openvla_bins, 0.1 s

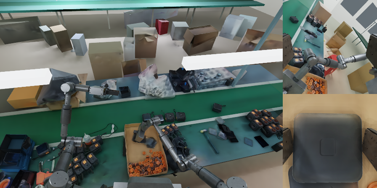R -48 394 1324, -38 59 72, 22 -70 68, 73. L -164 -7 971, 98 14 12, 10 11 -99, 78. Camera 1252, 3 -70 -71

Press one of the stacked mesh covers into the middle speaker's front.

129 126 126 128 128 128 226 128 128 128 128 128 128 254
